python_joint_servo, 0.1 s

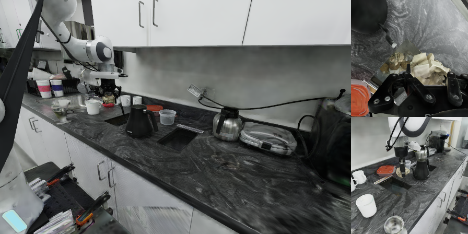R joints 4 6 24 -122 -4 126 -15, 492 248 138, -1 -2 -100, -69 72 -1, 60. Camera 12 -497 362, 81 47 -34, 52 -85 7
arm.servo_j([0.069, 0.105, 0.411, -2.128, -0.076, 2.207, -0.261])
arm.gripper.move(0.060)

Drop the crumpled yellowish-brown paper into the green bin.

arm.servo_j([0.075, 0.235, 0.406, -2.067, -0.132, 2.288, -0.253])
